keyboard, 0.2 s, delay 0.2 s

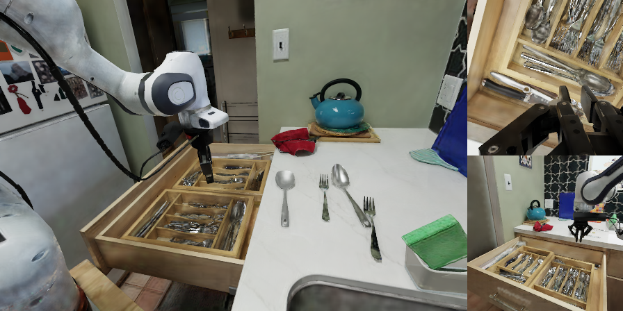R -99 346 592, 6 100 1, -13 0 99, 19. Camera 398, -3 43 90, 100 8 0

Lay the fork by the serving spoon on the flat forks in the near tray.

> d51 r12 s16 q10 x1
